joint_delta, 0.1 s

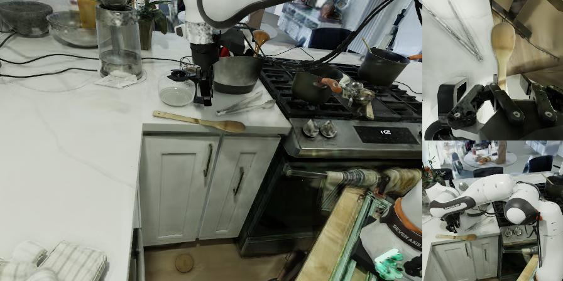R joints 3 21 13 -93 -9 103 -19, 599 132 92, -17 -13 -98, -61 79 0, 47. Camera 215 635 445, 44 -64 -63, -74 -66 15

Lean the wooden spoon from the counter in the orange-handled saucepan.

R500508499492498515504499
